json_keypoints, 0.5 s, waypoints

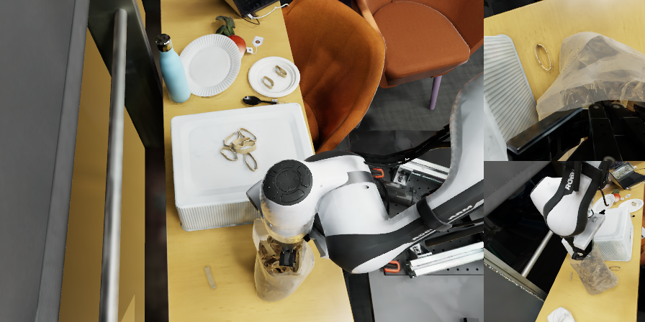R 558 140 189, -12 0 -99, 9 100 -1, 4. Camera 656 355 1009, 2 -45 -89, -100 -4 0
{"arm": {"points": [572.9, 140.5, 307.8, 557.0, 128.3, 188.9, 559.3, 152.1, 188.5]}}

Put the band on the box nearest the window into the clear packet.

{"arm": {"points": [571.4, 144.6, 307.2, 554.9, 136.2, 188.2, 557.1, 156.4, 188.2]}}
